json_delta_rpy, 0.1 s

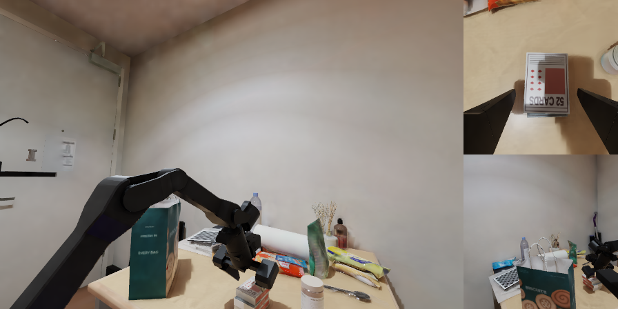R 512 -142 74, 48 -13 -87, -27 -96 0, 81. Camera -38 -298 387, 92 37 10, 37 -93 3

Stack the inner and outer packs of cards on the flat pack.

{"arm": {"position": {"x": -13.4, "y": 14.5, "z": 17.8}, "rotation": {"roll": -0.2, "pitch": -0.5, "yaw": 1.2}}}
